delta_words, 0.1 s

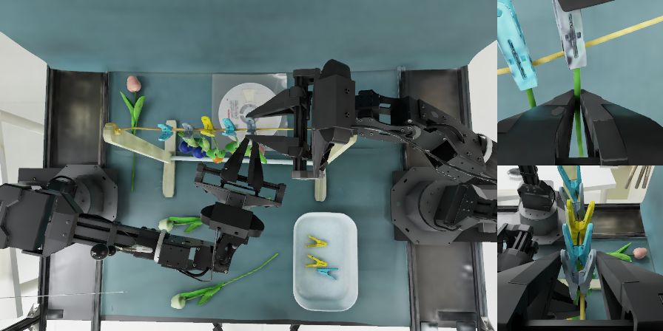R -7 505 110, -94 33 3, 3 -2 100, 24. L -16 583 103, 25 -5 97, 97 6 -25, 1. Camera 975, -3 99 10, 100 3 0

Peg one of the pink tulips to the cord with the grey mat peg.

R right 0 tipaway 0 open 10 L right 0 tipaway 0 open 14
